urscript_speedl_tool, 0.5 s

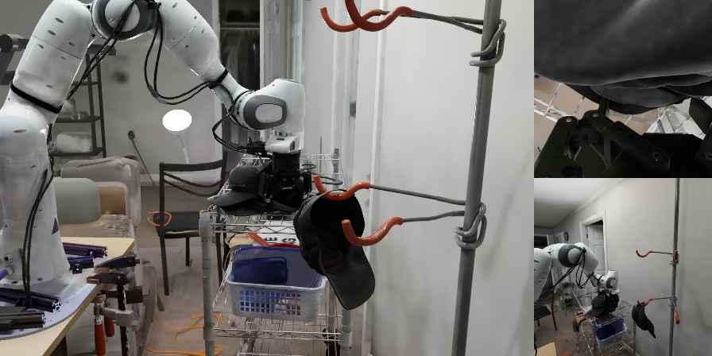R 50 410 1337, -2 100 -1, 90 2 43, 88. Camera 417, 0 23 97, 100 0 0

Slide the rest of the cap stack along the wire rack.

speedl(in_tool([0.102, -0.016, 0.000, -0.01, -0.01, -0.17]), a=5)
rq_move(1)
